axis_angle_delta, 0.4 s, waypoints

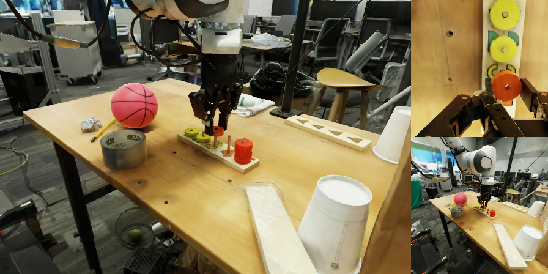R 563 -27 59, 0 1 -100, 100 -5 0, 35. Camera 148 -384 305, 65 61 -44, 69 -72 2

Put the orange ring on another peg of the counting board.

position: -0.3 0.0 -0.5; rotation: -0.63 0.62 0.46 0.3; gripper: 0.0
